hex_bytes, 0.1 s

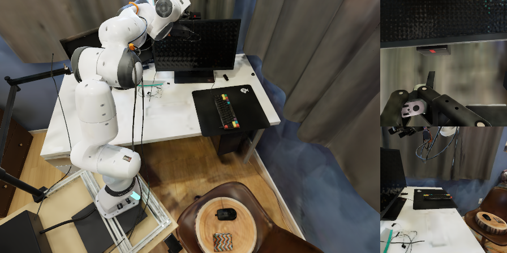R -52 538 1137, 16 48 86, -98 0 18, 86. Camera 1039, 0 81 58, 100 0 0

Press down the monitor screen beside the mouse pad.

80080280C8057F980100A
